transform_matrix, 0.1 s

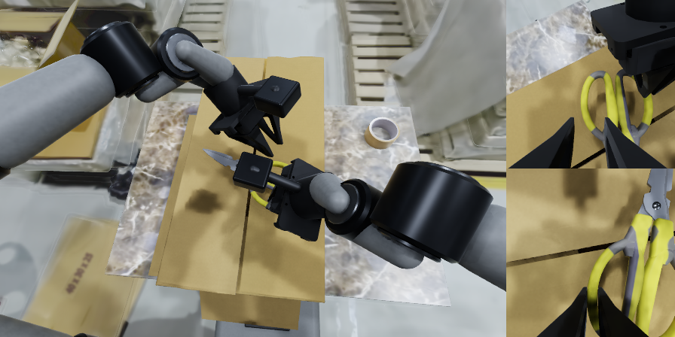R 326 -9 318, 11 51 -85, 97 -22 -1, 9. L 412 -3 368, -34 -56 -76, -86 51 1, 25. Camera 212 -12 729, 40 9 -91, 7 -99 -7
right matrix: 0.195 0.975 0.111 0.326 0.829 -0.224 0.513 -0.009 0.525 -0.009 -0.851 0.318; gripper: 0.009
left matrix: -0.385 -0.857 -0.341 0.412 -0.651 0.515 -0.557 -0.003 0.654 0.008 -0.757 0.368; gripper: 0.025

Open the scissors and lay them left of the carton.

right matrix: 0.179 0.978 0.110 0.326 0.826 -0.210 0.523 0.001 0.534 -0.003 -0.845 0.321; gripper: 0.000
left matrix: -0.389 -0.854 -0.346 0.411 -0.655 0.520 -0.548 -0.004 0.648 0.014 -0.762 0.365; gripper: 0.027
